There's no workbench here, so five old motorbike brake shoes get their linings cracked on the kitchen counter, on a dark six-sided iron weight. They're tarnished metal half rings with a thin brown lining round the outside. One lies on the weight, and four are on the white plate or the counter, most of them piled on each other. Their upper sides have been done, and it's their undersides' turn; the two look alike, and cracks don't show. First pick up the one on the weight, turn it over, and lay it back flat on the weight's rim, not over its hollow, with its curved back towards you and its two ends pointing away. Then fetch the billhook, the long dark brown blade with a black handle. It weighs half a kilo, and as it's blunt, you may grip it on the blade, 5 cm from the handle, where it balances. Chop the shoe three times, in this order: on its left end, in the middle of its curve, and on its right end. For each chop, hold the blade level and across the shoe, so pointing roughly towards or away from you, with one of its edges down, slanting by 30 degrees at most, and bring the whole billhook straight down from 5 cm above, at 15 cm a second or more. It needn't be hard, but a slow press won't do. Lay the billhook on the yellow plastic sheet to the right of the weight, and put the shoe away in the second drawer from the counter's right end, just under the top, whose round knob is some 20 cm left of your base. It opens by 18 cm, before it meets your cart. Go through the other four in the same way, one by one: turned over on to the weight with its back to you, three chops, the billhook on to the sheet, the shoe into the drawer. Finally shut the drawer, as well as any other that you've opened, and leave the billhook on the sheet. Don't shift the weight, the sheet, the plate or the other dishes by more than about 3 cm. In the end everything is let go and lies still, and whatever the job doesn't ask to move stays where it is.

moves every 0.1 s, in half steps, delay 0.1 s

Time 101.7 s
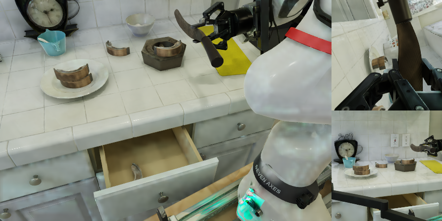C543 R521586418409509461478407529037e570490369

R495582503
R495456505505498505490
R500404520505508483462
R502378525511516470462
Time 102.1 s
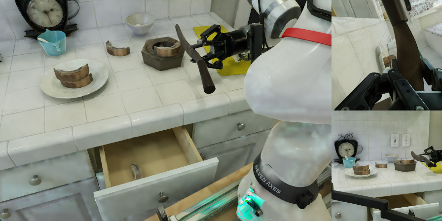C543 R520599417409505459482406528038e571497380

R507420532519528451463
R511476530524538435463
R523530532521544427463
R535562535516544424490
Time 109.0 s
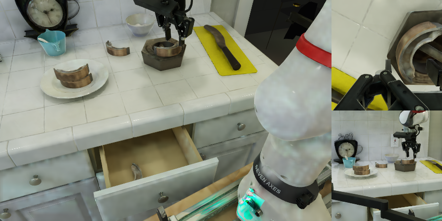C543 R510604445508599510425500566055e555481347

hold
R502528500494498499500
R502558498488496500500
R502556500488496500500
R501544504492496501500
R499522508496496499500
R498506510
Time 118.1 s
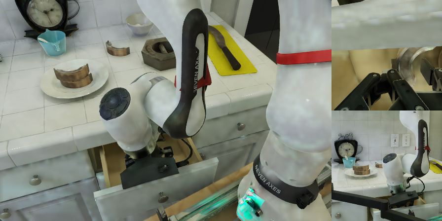C543 R496667362522596519405526483040e523499363

R504498499
R504498499
R504498499
R504498499
R504498499
R504496499
R505460497
R505426497
R503374496
R504334501
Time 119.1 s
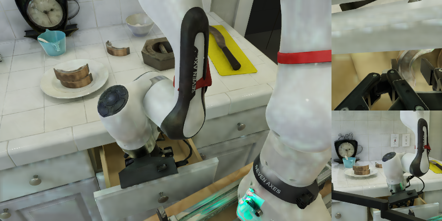C543 R496665360524596516405526485040e526496359

R513308508508494501500
R525296517512492500500
R527298531512498502515e701436249
R521298540509504504515e697468279
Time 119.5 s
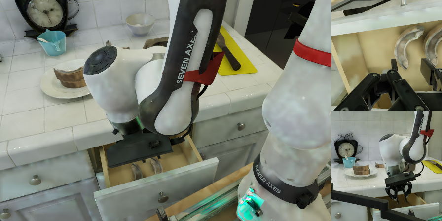C543 R494642358523597512404525486042e543483339

R489330571502522513512
R464368599492540521500
R446418624482556523500
R431452638471566523500
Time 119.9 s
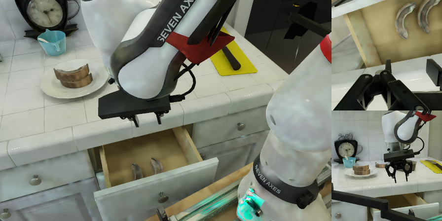C543 R491618368516598511401516501055e561479319

R421480647464570522500
R413496647459570523500
R413506647459570525500
R417508648461570526500
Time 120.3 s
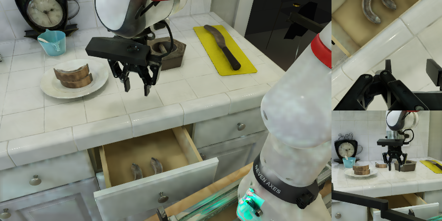C543 R481612390500600495407502537055e556479330

R425508647465570528500
R429504648466568531500
R435500647467568535500
R439498650469568537500
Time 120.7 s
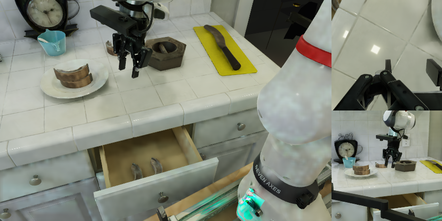C543 R473612413479596483429497570055e549482347

R449494649472568542500
R459492651474566544500
R471490653477564549500
R481488655481564551500
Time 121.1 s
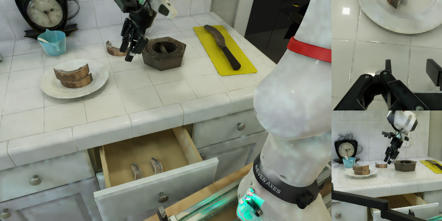C543 R468611432456589484458496590055e547486358

R487486656483562552500
R489486656484562554500
R482490611489542539500
R478494565494522523500
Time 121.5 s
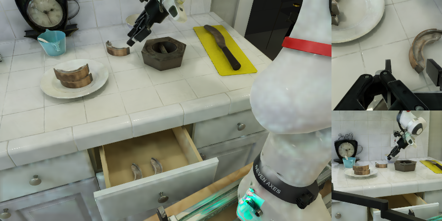C543 R470609457430571499497499600055e548491368

R471496527498506512500
R466492508499498508500
R471490505501498506500
R477494506501498506500
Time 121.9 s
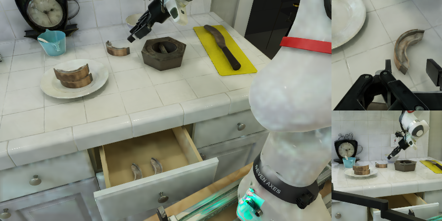C543 R469609462426567503504500600055e548493372

R483496505
R491502505
R497502504
hold
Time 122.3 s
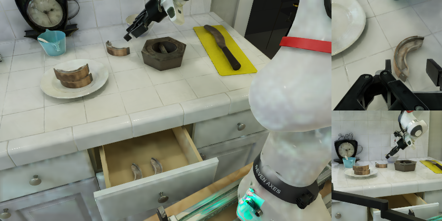C543 R466608463425566503504500600055e548494373

hold
hold
R499498496
R499498496
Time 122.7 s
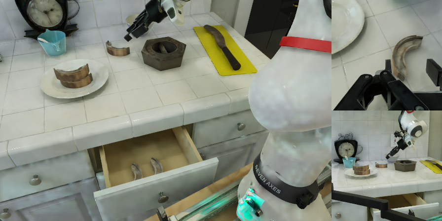C543 R467608463425566503504500600055e548494374

R501498496
R501498496
R501498496
R501498496
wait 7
R482522497498502500500
R460546495496504499500
R452566496
R449582499
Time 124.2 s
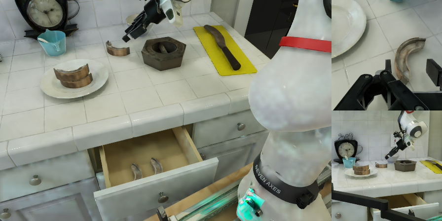C543 R464610462424565502504502600055e548495374

R458584509
R465580516
R476558522
R484538522
